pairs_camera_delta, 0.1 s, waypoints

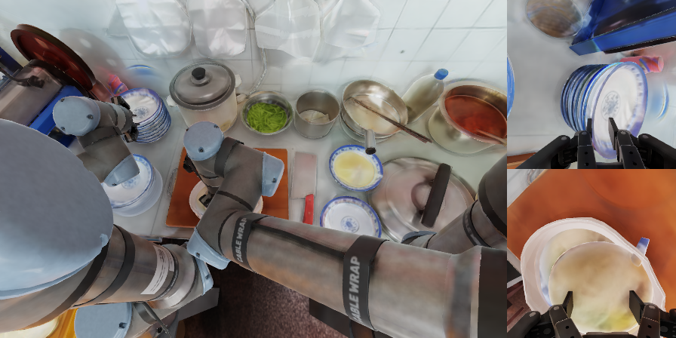R -83 85 703, 4 45 89, 69 -66 31, 73. L -390 -158 750, -14 -17 97, -24 -95 -20, 25. Camera 744, -4 -45 -89

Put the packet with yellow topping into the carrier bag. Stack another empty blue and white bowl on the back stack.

R: position x=+0 y=-8 z=-17 rotation rx=-0.1 ry=+0.1 rz=-0.2 grip=+14 | L: position x=+2 y=-2 z=-29 rotation rx=-0.1 ry=+0.0 rz=+0.1 grip=+1
